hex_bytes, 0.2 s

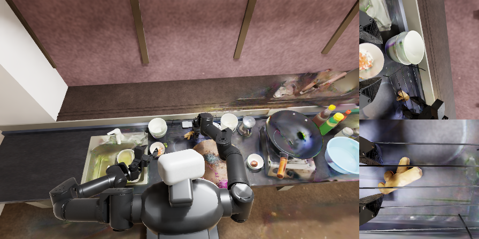R 96 1331 775, -16 97 19, -11 -21 97, 50. L -199 1160 573, 28 46 84, 95 0 -31, 63. Camera 1353, -1 83 56, 100 1 0

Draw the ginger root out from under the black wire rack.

79B7F67F78017DF7EC8C1800800800800800800531
